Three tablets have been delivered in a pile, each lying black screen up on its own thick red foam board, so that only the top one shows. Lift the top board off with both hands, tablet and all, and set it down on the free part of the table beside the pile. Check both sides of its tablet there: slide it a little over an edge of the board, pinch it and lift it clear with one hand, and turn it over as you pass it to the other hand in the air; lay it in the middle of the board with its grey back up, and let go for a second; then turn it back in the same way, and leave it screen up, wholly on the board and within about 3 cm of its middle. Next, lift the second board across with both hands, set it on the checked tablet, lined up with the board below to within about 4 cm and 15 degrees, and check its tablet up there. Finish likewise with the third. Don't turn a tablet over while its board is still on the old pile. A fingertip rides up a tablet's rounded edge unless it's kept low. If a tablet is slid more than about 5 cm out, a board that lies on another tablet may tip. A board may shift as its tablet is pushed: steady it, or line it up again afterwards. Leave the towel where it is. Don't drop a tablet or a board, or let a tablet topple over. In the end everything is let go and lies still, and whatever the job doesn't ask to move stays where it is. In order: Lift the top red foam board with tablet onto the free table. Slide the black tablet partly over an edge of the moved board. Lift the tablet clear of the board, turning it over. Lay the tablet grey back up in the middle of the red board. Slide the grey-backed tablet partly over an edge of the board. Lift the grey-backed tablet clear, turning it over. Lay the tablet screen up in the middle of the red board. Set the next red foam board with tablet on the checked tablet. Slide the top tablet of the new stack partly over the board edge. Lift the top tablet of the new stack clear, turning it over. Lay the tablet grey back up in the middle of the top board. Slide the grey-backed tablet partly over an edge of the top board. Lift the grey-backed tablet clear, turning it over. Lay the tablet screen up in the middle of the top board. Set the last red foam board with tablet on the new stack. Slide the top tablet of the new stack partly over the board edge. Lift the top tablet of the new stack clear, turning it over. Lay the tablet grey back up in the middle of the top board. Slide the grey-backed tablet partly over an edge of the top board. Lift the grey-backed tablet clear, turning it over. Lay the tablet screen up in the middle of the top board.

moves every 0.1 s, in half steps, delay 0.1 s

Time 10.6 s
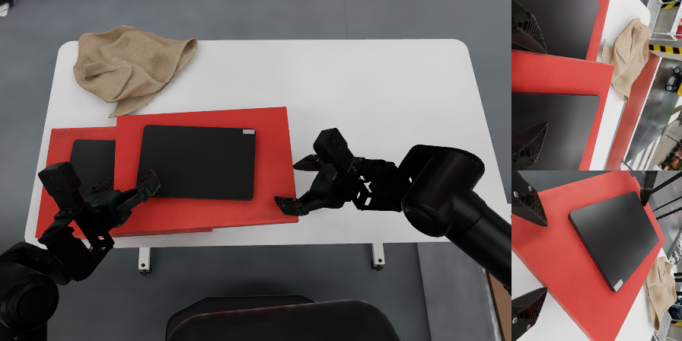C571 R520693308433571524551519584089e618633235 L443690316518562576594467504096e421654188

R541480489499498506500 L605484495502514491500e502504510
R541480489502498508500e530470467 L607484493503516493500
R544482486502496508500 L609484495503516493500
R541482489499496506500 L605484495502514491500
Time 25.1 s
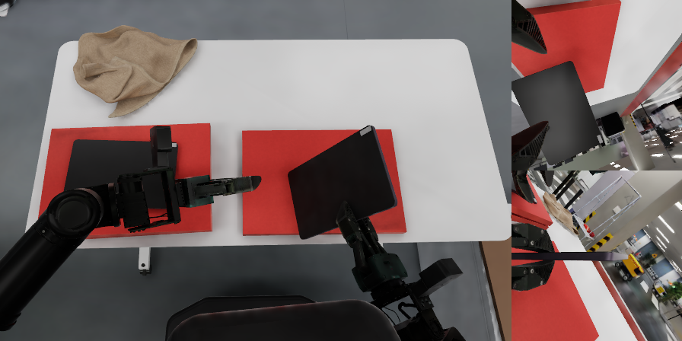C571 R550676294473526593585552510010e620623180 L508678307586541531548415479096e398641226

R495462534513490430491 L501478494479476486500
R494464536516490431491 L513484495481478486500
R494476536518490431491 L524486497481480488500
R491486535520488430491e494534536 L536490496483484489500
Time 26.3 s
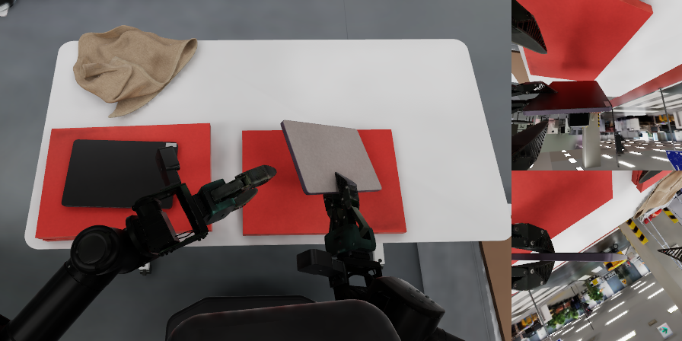C571 R548682310494517598550415518010e616640204 L516674306582537544535407513096e406649215

R492518508511496473491
R495504505507498486491
R497498503
R500492502
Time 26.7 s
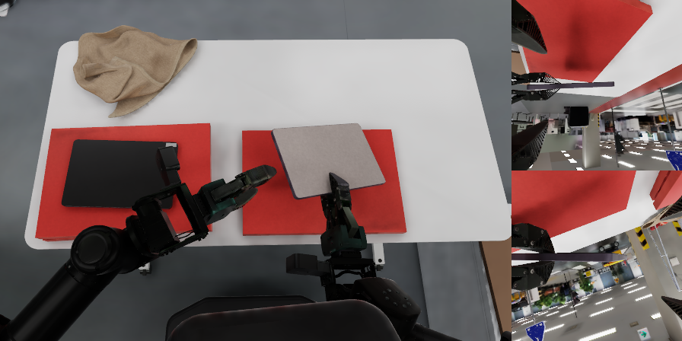C571 R546686312494514599535407515010e613643208 L516674306582537544535407513096e406649215

R500492502
R500492502
R500494502
hold
hold
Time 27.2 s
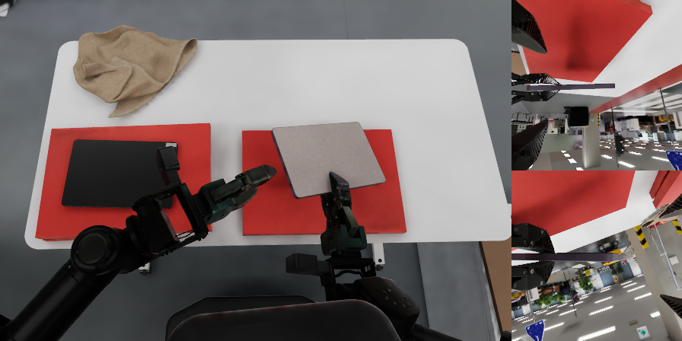C571 R546686312494512599535407514010e613643208 L516674306582537544535407513096e406650215

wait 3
L510504506498500500460
L521508514498502500460
L542518526498506498460
L554528533496506499460
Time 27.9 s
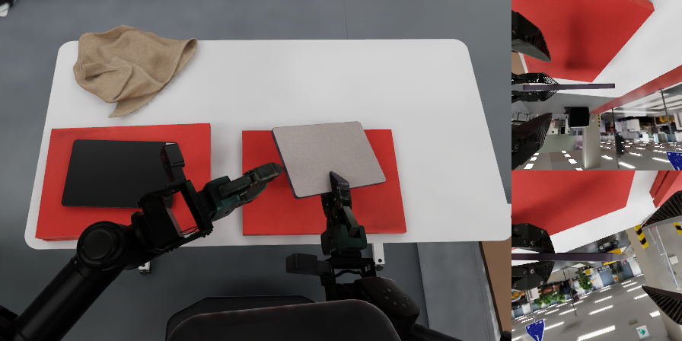C571 R546685312494512599535407514010e613643208 L521675309583537542535407513061e410651219

L552524532496506499460
L546520525498506498460
L526512517500502500460
L511506506500502500474
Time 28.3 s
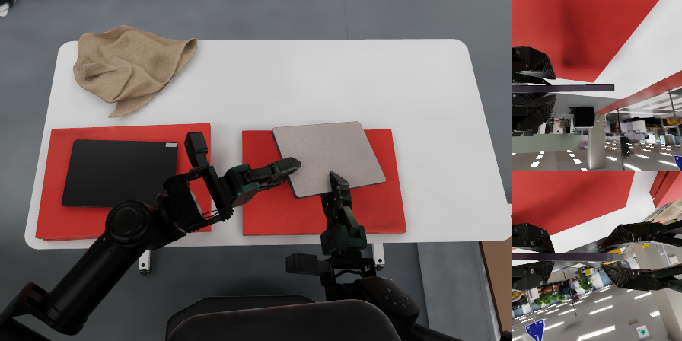C571 R546685312494512599535407514010e613643208 L529679314584537539535407514012e416654226

L502502502500500500488
L500502500498500500491
L500502500498500500491
L500502500500500500491
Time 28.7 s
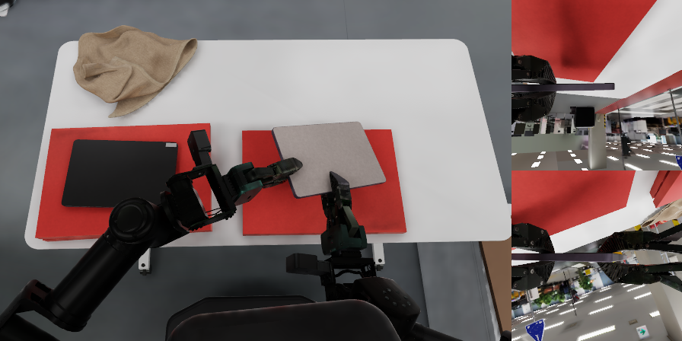C571 R546686312494512599535407514010e613643208 L530679314584538539535407514010e417654227

hold
hold
R500500498500500502529
R500500498500500502529
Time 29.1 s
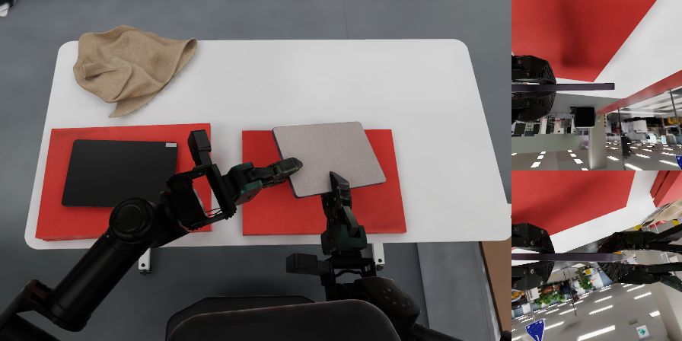C571 R546685312494512599535407513011e613643208 L530679314584537539535407513010e417654227

R501502496500500500524
R501506494498500498509 L500494500
R503508477 L502492500
R504508464 L502492500
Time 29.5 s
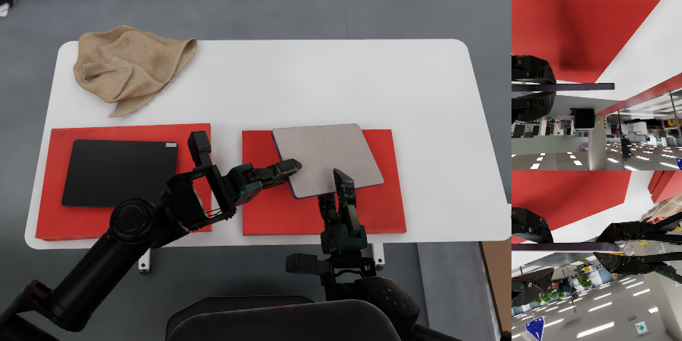C571 R546683311494510599535407511037e613643207 L529681314584538539536408514010e417654227

R506508443 L500496502
R507508429494500501500 L500498502
R509514426491502516500 L498514500501510496491
R510520432490504529500 L496528501503520493491
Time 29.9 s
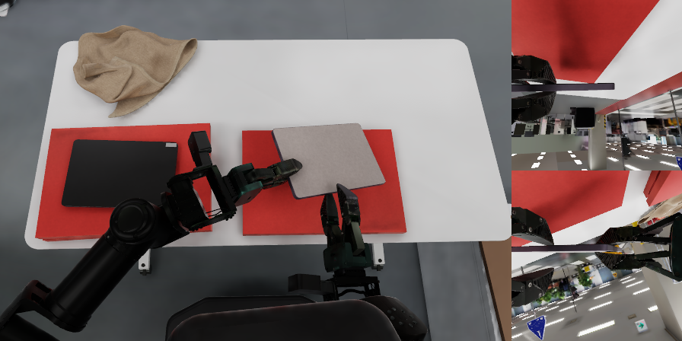C571 R547682302494510599538408511037e615640203 L530681313585537538535407513010e417654228

R516526441487508544500 L491548504505528493491
R519530447486510556500 L490556508506532490491
R522532452485510561500 L492556508503526493491
R525536454484510559500 L494546511503520493491
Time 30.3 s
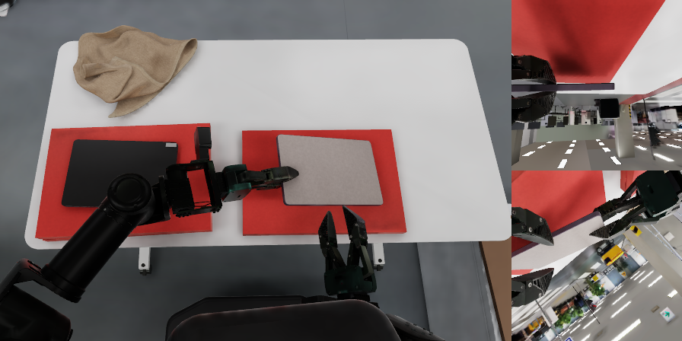C571 R548684291494514599569429514037e619634196 L528690312593530520530405503010e418650238

R525534454484510559500 L501530506501512496491
R522536452485510561500 L501524506
R522534452486508556500 L505512503
R520534453485508554500 L504510501
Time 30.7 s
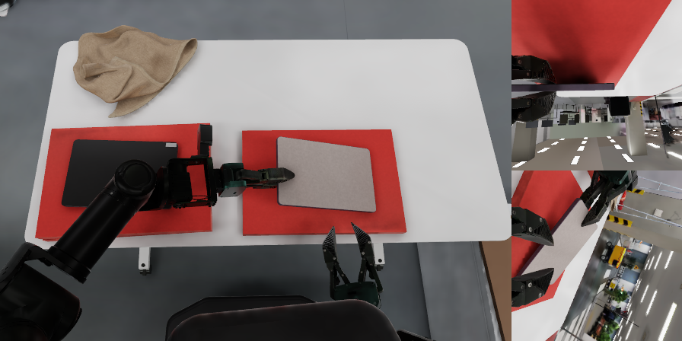C571 R551688282493520598596474512037e622629192 L528697313595528514528404501010e421648246

R517530464488506537500e494494475 L502508502
R512526473491504523500e493498479 L502506500
R509516486494504511500 L502506500
R507514492 L502506500
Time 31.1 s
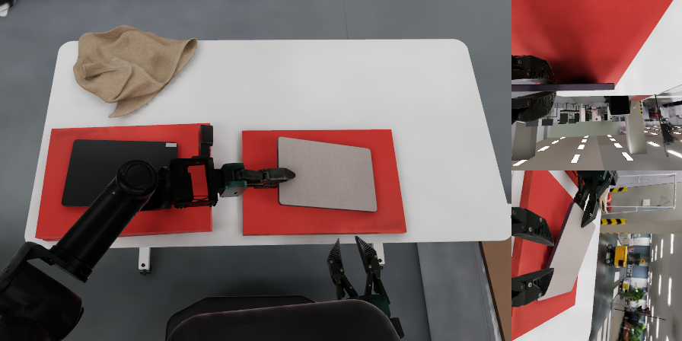C571 R553690277491522597599495510037e622627189 L528697313595528514528404501010e421648246

R503512495 L502504500
R505512495 L500504500
R505512495 L500504498
R503508495 L500504498
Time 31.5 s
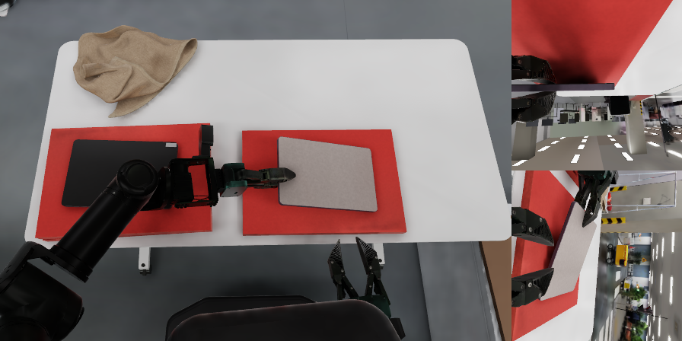C571 R554691277492523597599495510037e622628189 L528697314595528514528404501010e421648246

R502504498 L500504498
L500504498
hold
hold
R500504498499500506500 L502506500501500504540
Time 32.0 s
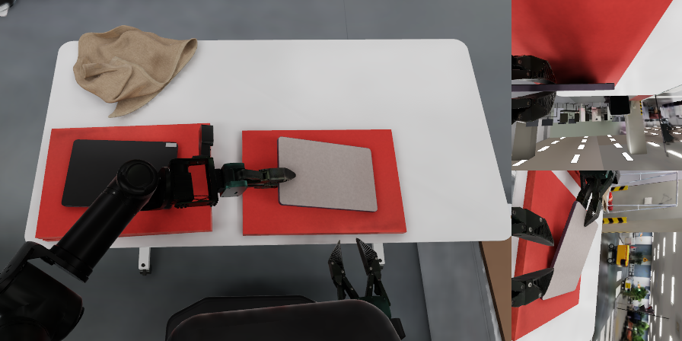C571 R554692277492523597599495510037e621628188 L528697314595528514528404501010e421649246

R500506498498502511500 L504508499500500508540
R498512500495504524500 L510508500501502516540
R496512501494506536500 L515506501501502524540
R498516500494506540500 L519504504502500526540
